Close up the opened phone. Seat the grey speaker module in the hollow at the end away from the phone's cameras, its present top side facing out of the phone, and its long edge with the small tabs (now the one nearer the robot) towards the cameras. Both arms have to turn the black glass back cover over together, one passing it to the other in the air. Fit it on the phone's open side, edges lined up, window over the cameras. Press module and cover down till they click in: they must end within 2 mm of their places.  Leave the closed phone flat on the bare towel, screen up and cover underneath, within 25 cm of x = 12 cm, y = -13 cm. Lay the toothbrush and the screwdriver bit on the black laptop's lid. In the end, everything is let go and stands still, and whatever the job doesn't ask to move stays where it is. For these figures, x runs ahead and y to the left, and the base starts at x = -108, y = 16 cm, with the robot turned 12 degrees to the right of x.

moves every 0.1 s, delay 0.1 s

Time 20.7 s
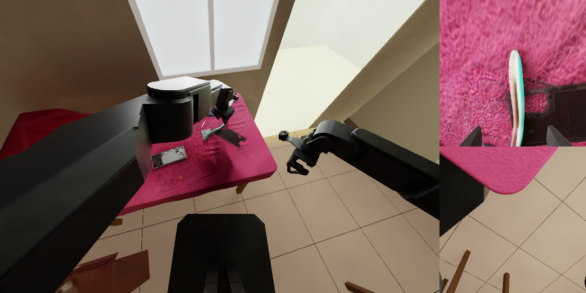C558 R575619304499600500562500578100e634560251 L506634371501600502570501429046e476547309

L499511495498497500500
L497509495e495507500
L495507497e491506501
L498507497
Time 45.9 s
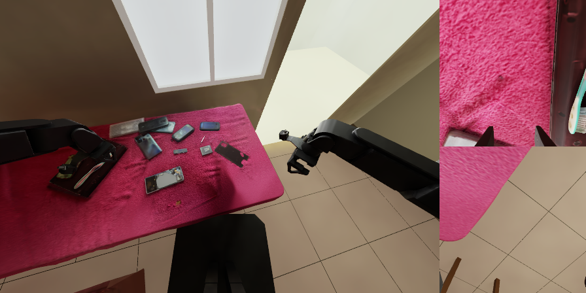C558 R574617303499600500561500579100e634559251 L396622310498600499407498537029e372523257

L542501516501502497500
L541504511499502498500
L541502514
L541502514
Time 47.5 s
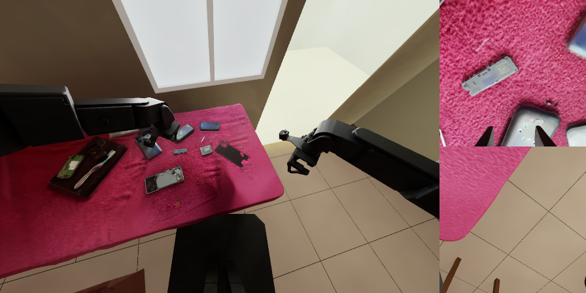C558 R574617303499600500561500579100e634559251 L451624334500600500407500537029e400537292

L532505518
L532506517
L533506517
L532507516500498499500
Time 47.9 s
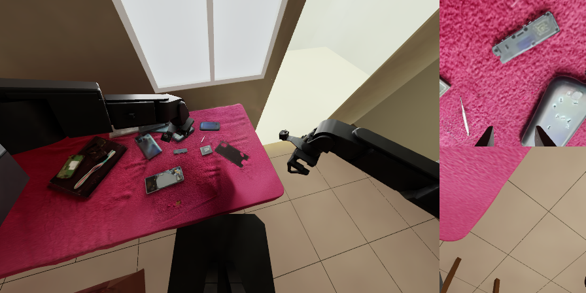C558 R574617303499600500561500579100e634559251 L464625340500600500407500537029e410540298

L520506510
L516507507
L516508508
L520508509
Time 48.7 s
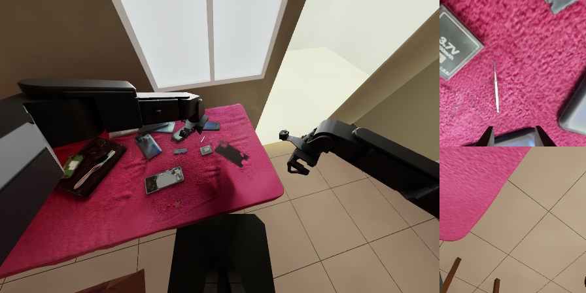C558 R574617303499600500561500579100e634559251 L475629347500600501407499536029e423543304

L509509501
L508508502499498500500
L507508502
L508508502
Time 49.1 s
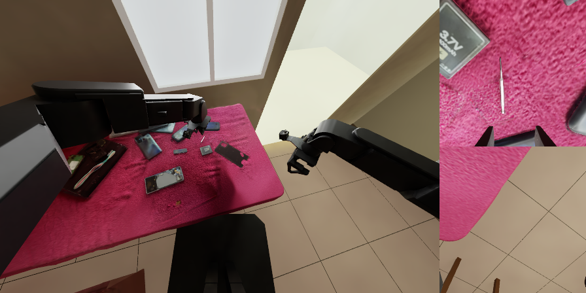C558 R574617303499600500561500579100e634559251 L478631347499600501407499536029e426545305

L506507501
L503505500
L503503499
L502503499
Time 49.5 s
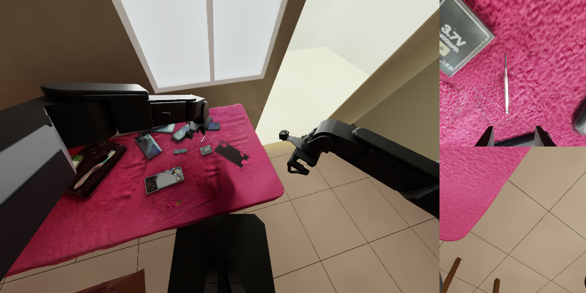C558 R574617303499600500561500579100e634559251 L479632348499600500406499535029e428546305

L502503499
L502503499
L502502500
L502501500
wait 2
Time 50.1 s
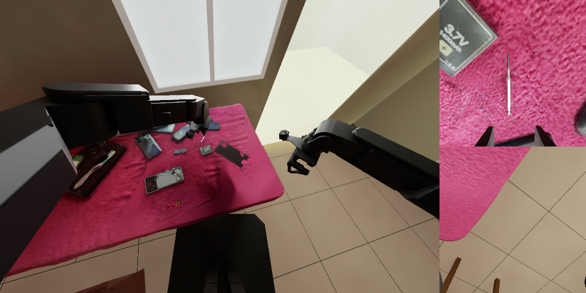C558 R574617303499600500561500579100e634559251 L479632348500600500406500535029e428547305

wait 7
L501510498
L502517496
L501519494499501500500
L500516496
L497512501
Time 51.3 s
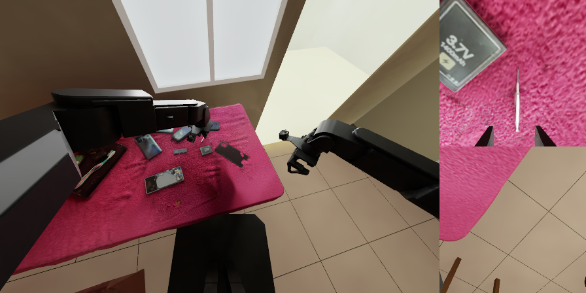C558 R574617303499600500561500579100e634559251 L480638346501600499406501535029e429549304

L498511501
L498511499
L498511499
L498508500
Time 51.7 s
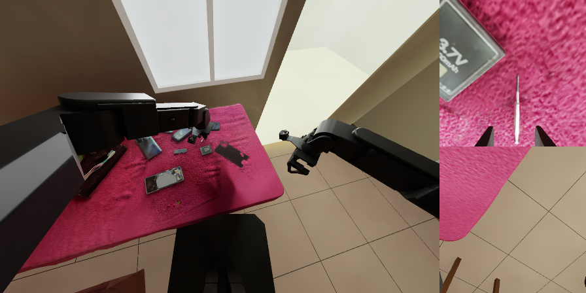C558 R574617303499600500561500579100e634559251 L480641346501600499406502535029e430551304

L498508500
L498509500
L498508499
L498506499
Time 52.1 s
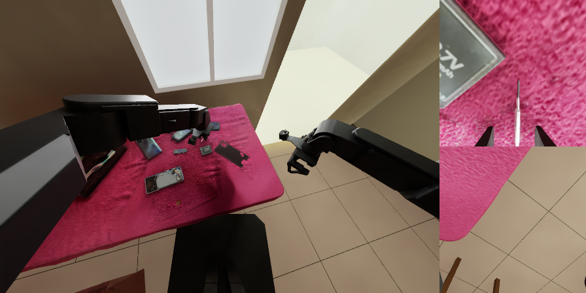C558 R574617303499600500561500579100e634559251 L480643346501600499406502534029e431552304

L498503500
L498503500
L498503500
L498503500
L498503500
L498503499
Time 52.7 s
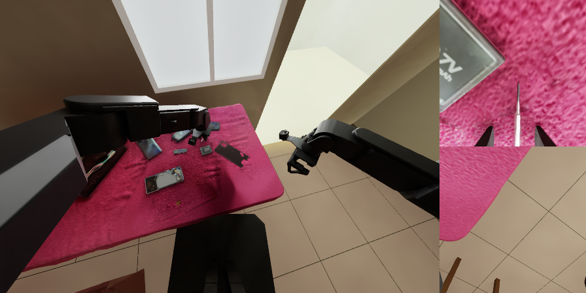C558 R574617303499600500561500579100e634559251 L480643346501600499406501535029e431552304

L498503499
L498503500
L498503499
L498503499
L498503499
L498503499500501501471
L498503499500501501471
L501503498500500500485
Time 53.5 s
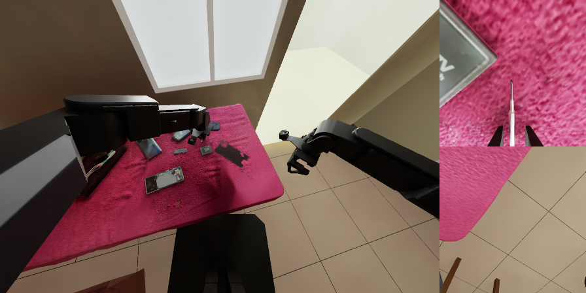C558 R574617303499600500561500579100e634559251 L480643347500600500407500535003e431552304

L501503498
L501503497
L501503497
L500503497
L500503498
L499503498
L499503498
L499503498
L499503498
L499503498
L499503498
L499503498
L499503498
L499503498
L499503498
L499503498
L496493498
L493483497
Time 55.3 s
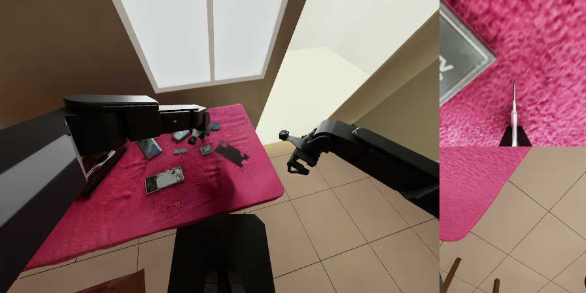C558 R574617303499600500561500579100e634559251 L480643347499600500406499535003e430552304

L484476496
L474471499
L467470501
L469472499
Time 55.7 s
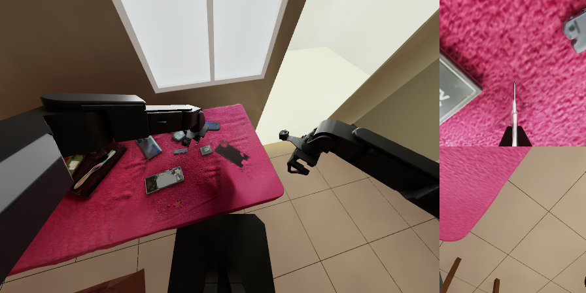C558 R574617303499600500561500579100e634559251 L471637341499600498406500535003e421549301

L470477495
L470478494
L468478496
L467479496
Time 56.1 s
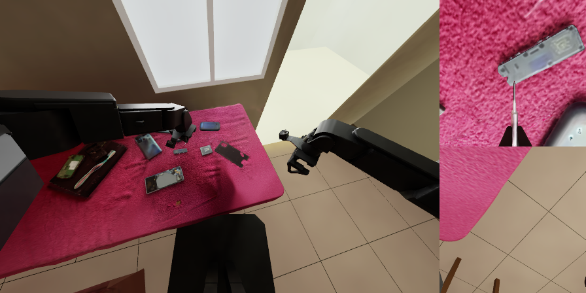C558 R574617303499600500561500579100e634559251 L458633336500600497406501535003e408544296

L467481496
L467482495
L467482495503500499497
L467482496503499499497
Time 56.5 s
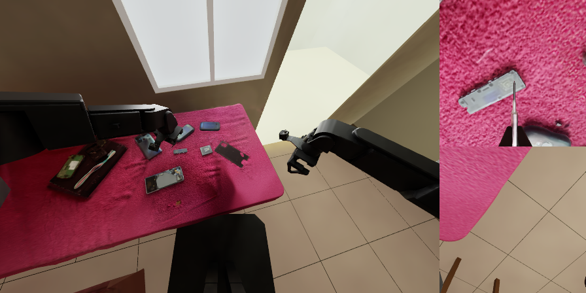C558 R574617303499600500561500579100e634559251 L445630330500600497406501535003e397540289

L466483496503499500497
L467483496503500500497
L467484496503500500497
L465484496504500500497
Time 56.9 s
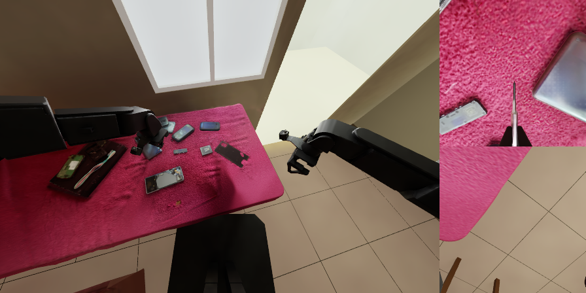C558 R574617303499600500561500579100e634559251 L432628325500600496406502534003e388536281

L465485496504500500497
L465486495503500501497
L466487495503500501497
L467486496504499500497
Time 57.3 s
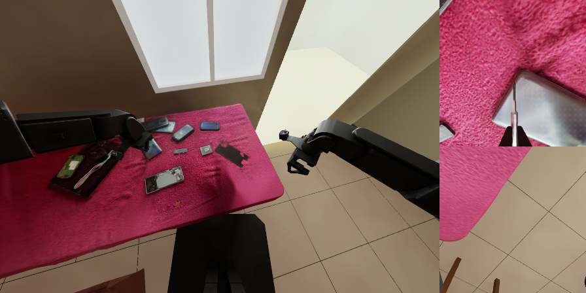C558 R574617303499600500561500579100e634559251 L419627319500600496406501534003e381532272

L465487495504499500497
L464488495503500500497
L464490495
L462490496503498502497
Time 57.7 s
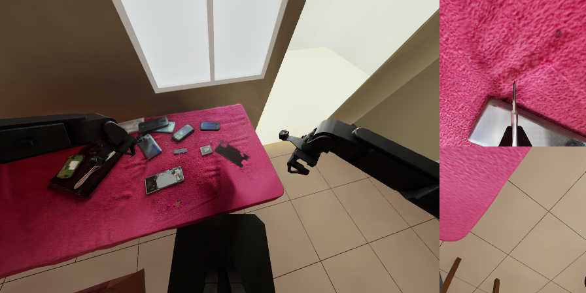C558 R574617303499600500561500579100e634559251 L408625313502600497407503536003e375528263

L458491495503497502497
L458492495503498502497
L457494495503498502497
L458494494503497502497
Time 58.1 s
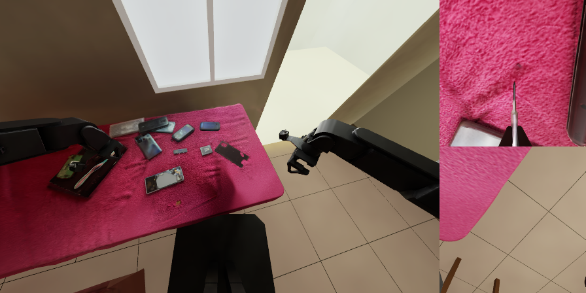C558 R574617303499600500561500579100e634559251 L395624308502600498407503536003e371525255

L456495494502497502497
L457496492502498502497
L456498492502497503497
L457499489501497502497
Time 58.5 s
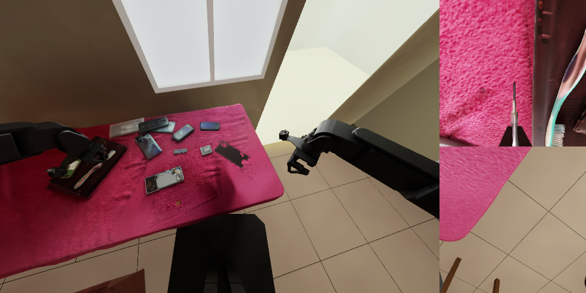C558 R574617303499600500561500579100e634559251 L382624304502600499406502535003e369522250

L456501490501497502497
L455502490502497503497
L456504490502497503497
L461504490501497502497
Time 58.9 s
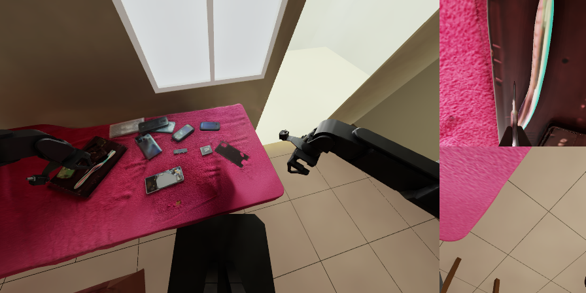C558 R574617303499600500561500579100e634559251 L369627299503600499406503534003e368522247

L469502494501498503497
L475504498501498503497
L481506499
L483507499
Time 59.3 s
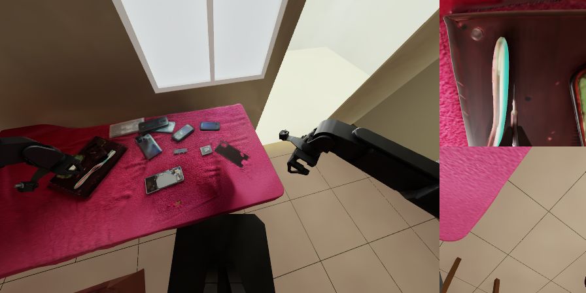C558 R574617303499600500561500579100e634559251 L360630295501600499405501532003e368523247

L489506503
L493504507
L494502507e500506500
L495502506e500506499
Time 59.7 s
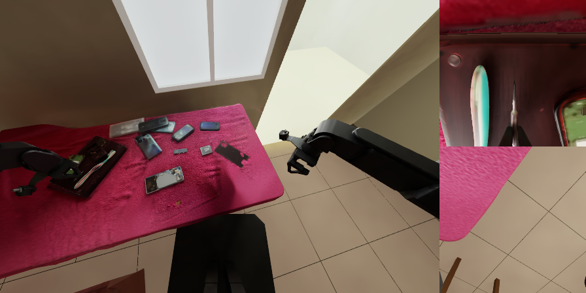C558 R574617303499600500561500579100e634559251 L358634293500600498405501532003e369525248

L497503509
L498503511
L499503510
L498500509
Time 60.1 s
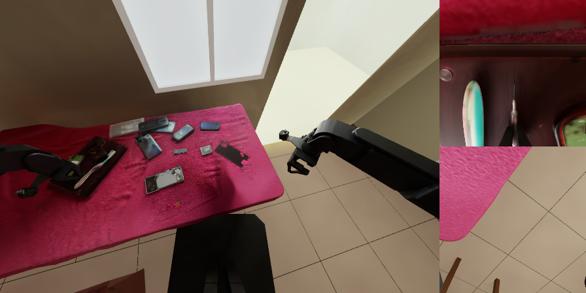C558 R574617303499600500561500579100e634559251 L357636293501600498405501532003e369526248

L499500509
L499500509
L499500509
L499500509
L499499509
L499499509
L499499509
L499500509
L499499509
L499500508
L499500508
L499500508
L499500508502501501516
L499500508502501501516
L499499507501500501513
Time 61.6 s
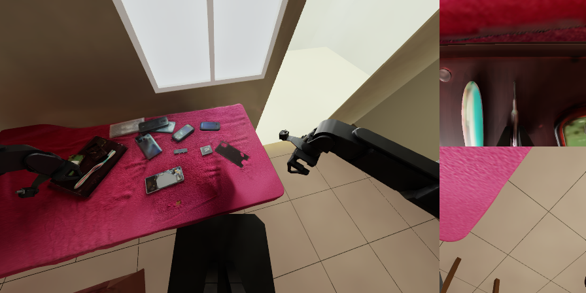C558 R574617303499600500561500579100e634559251 L358636293502600498406502534014e369527248

L495499508502499502505
L495499508
L495499508
L495499508
L495499507
L495499507
L495499507
L495499508
L495499508
L495499508
L495499507
L495499507
L495499507
L495499507
L495499507
L496499507
L495499507
L496485508
L497471508502498501500
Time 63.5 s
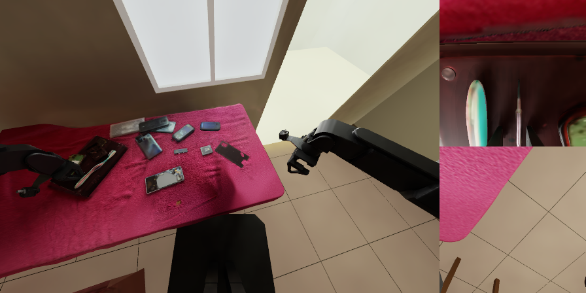C558 R574617303499600500561500579100e634559251 L358636293500600497405501533017e369526247

L512466513503492500500
L523468519505485499500
L540479520504486497505
L542484520503485498505
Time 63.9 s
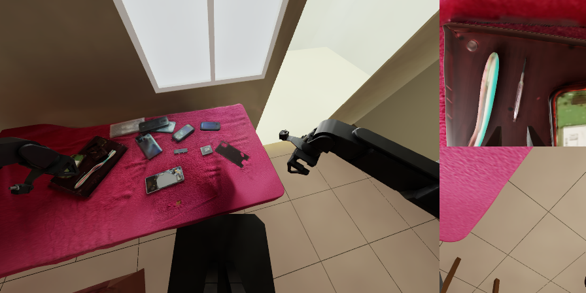C558 R574617303499600500561500579100e634559251 L362627295498600497401498511020e368522244

L542486521504485498506
L542487521504485497505
L545490522503486497506
L546490525504486498500
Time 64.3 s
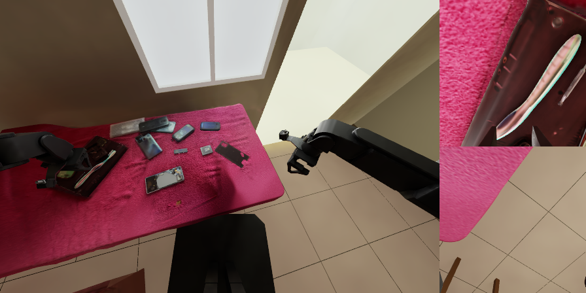C558 R574617303499600500561500579100e634559251 L374625299497600496402497482027e368523246

L546491524504486497505
L544491523504486497500
L542491523504485498505
L542492523503485498500
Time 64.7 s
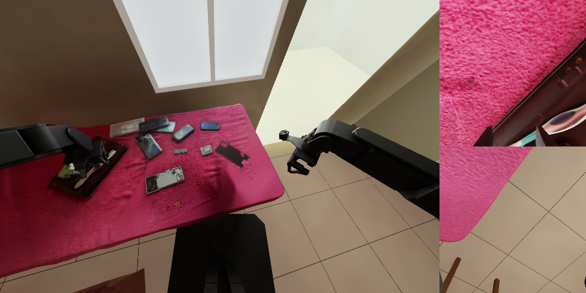C558 R574617303499600500561500579100e634559251 L388625304498600497410497456032e370527252

L542493522503485498505
L541494522504485498500e509522516
L540496519503485498500e510526514
L542498517502484497500
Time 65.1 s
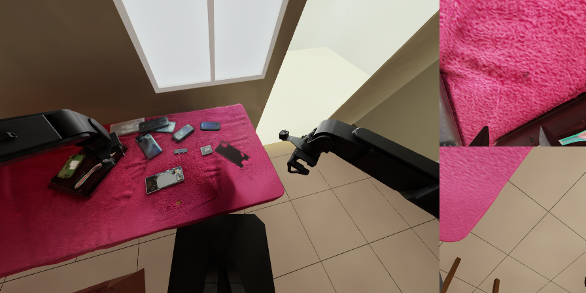C558 R574617303499600500561500579100e634559251 L402625309498600497426497433036e374535259

L539496521503484498506
L538496522504483498506
L534499521503481498506
L535500521503480497500
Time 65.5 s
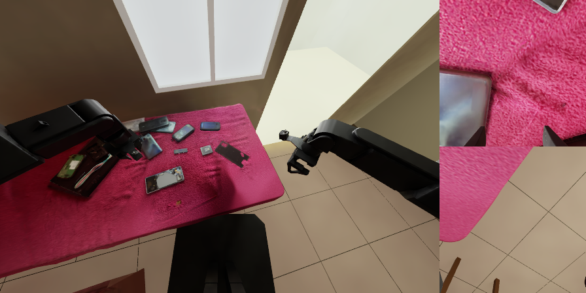C558 R574617303499600500561500579100e634559251 L417625314497600497444496417042e380549264

L535500521503480496505
L516499527504478504500
L521501525502476500500
L522507516499480501500e509490522
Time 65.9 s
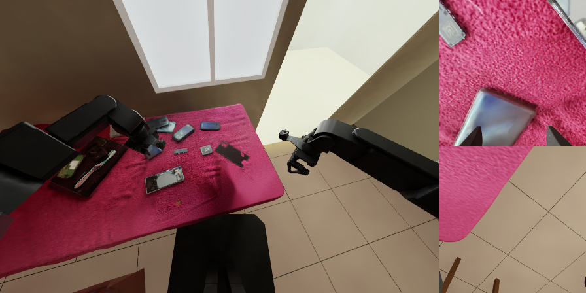C558 R574617303499600500561500579100e634559251 L432627319502600499471499404046e387559268

L525502518501482501500e511492522
L527497522503483502500
L518498514502490500500
L517499512501492499500
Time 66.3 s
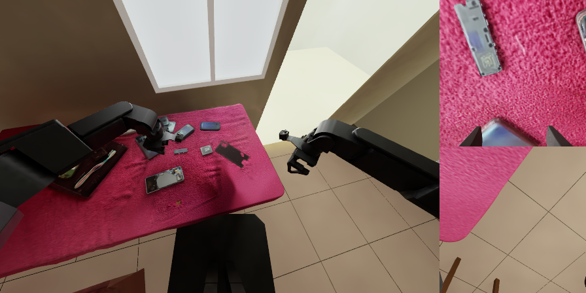C558 R574617303499600500561500579100e634559251 L443629323501600498492498400046e392559274

L514499514502488500500
L518500513502490500500
L515498510501494499500e506494512
L509502508501495499500e503491511
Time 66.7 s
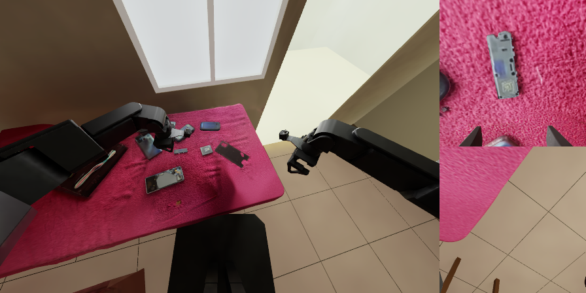C558 R574617303499600500561500579100e634559251 L449631325502600498507498400046e395561276

L501500511502496502500
L502497514503495500500
L505499512503496500500
L505500510502496500500
